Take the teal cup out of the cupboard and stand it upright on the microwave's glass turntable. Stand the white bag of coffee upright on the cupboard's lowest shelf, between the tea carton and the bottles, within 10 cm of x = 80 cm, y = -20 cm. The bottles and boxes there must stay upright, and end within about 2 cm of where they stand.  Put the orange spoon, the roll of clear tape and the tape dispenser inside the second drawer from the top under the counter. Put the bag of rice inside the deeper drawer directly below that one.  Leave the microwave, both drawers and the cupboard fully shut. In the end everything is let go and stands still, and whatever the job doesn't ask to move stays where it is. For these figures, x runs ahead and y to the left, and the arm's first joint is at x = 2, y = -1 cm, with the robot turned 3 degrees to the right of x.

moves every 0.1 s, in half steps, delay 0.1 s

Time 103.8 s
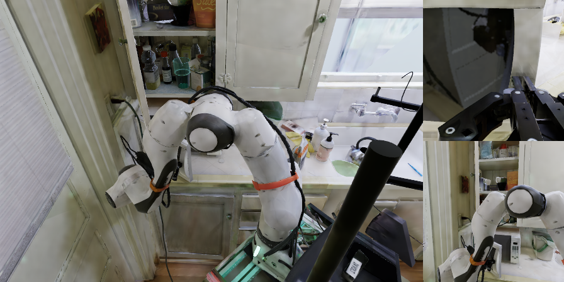C537 R462692458561522576578501437004e498588393

R500500500500500500500
R500500500
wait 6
R503498494500496500500e509490497
R512496478497488504500e526472488
R523496455493476505500e548450475
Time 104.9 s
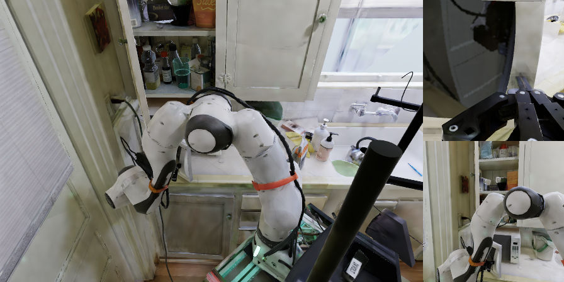C537 R462694458562523575578500437000e498588393

R538494437491466507500e572430465
R549490433493462509500e587420459
R547484447494466509500e585426463
R537482469496474510500e569444472
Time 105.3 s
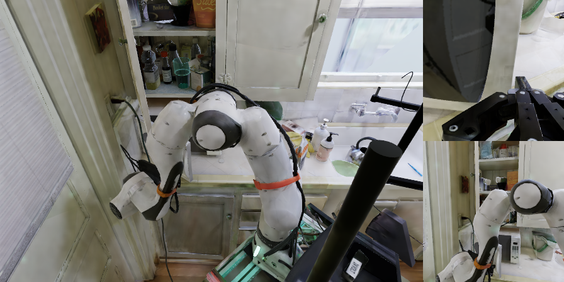C537 R465695449553526580584497446000e502584391

R524486490499484508500
R514490502499490508500
R507494505499492506500
R503496507499492506500
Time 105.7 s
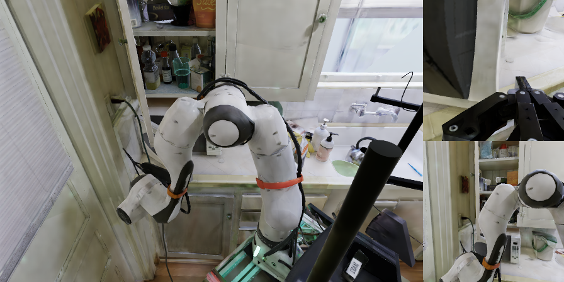C537 R468694446548528583587498451000e507579388

R503498507501492506500
R505496507501494504500
R505496505
R503496505
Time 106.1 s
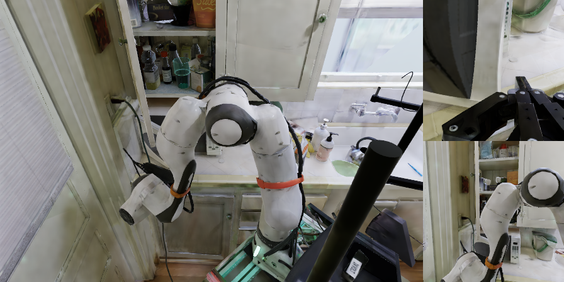C537 R469693446545529585589499453000e509578388

hold
hold
hold
hold
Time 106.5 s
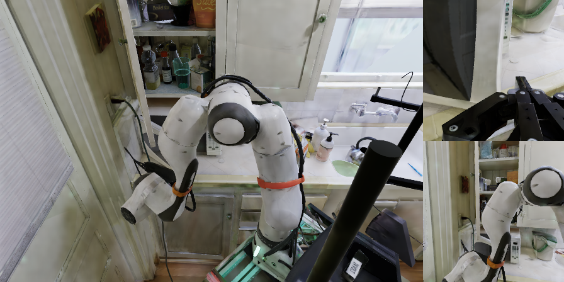C537 R469693447544529585589500454000e510577387

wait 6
R514506498498498500540
R531508495498494500540
R566512504498482502540
R595510515498470502540
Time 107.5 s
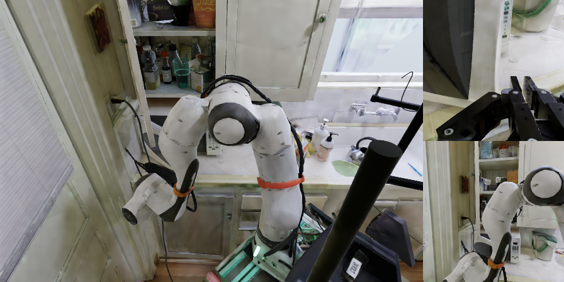C537 R470694447543529585589499455016e511576387

R613506538497456504540
R621502555497448504540
R609496568495446503540
R594494572495448503539
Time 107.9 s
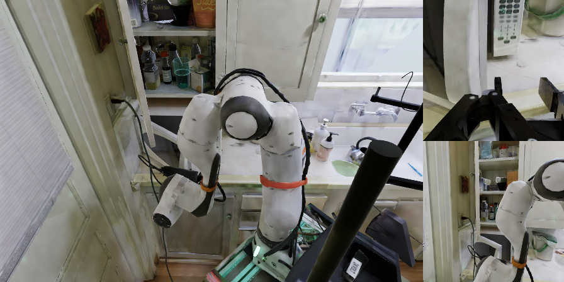C537 R483698453523529593597499476052e520572387

R572492572495454503530
R552490571495458503521
R537490571497462504512
R530492569497462504500
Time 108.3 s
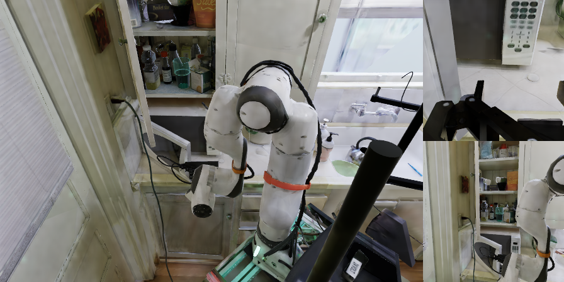C537 R492699466499530595600499502086e532567389

R515492569497466504500
R501494569498468502500
R475494557500472502500
R452496545500476502500
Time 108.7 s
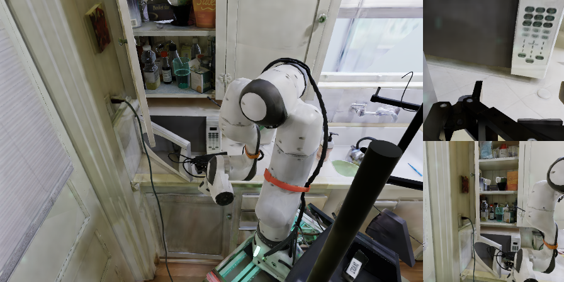C537 R494699477479531593597499523087e538566393

R440498519499482504500
R438502498498488502500
R435506474498492502500
R426506454498492502500
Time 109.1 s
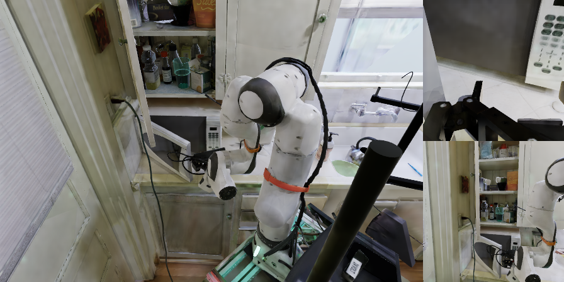C537 R487698478471531591595499531087e537567393

R415504434
R407502423500496502500
R393500418
R389498420502496498500
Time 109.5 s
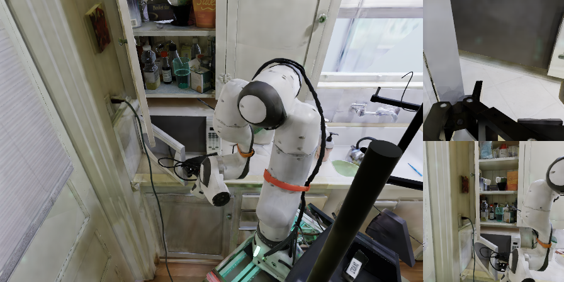C537 R476699467467532589594502534087e534567391

R384496429
R380496437505498497500
R383498443507500497500
R389500448507500497500
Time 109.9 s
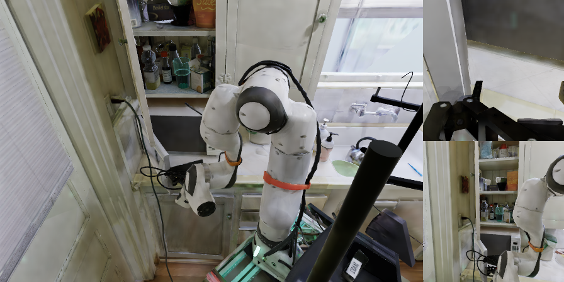C537 R461699456465533588593502537087e530568389

R411502462507502497500
R433504473505504497500
R461504488505504497500
R480500497505506497500
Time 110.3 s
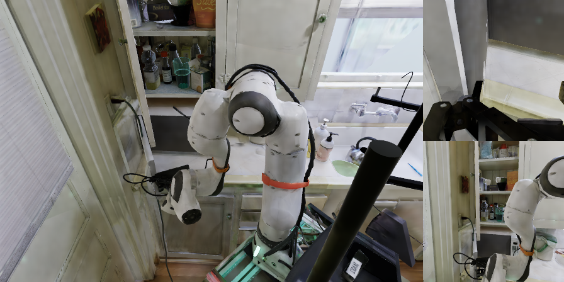C537 R448699450463533587592503538087e523570388

R491498503507506497500
R494496501507506497500
R494494501507504497500
R496494499505504497500
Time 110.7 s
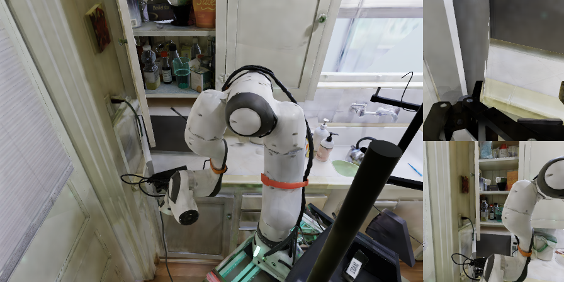C537 R447699450464532587593502538087e522571388

R496496499505504497500
R496496499
hold
hold
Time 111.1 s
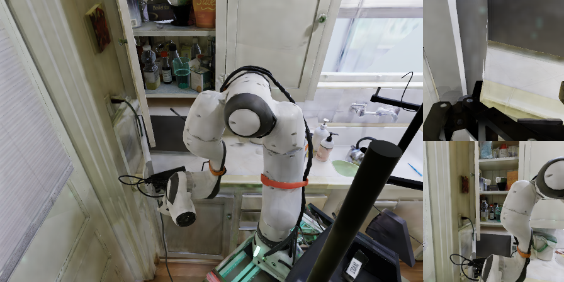C537 R447699450466531589593500536087e521571388

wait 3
R514498502
R526494504
R557484513
R586472522
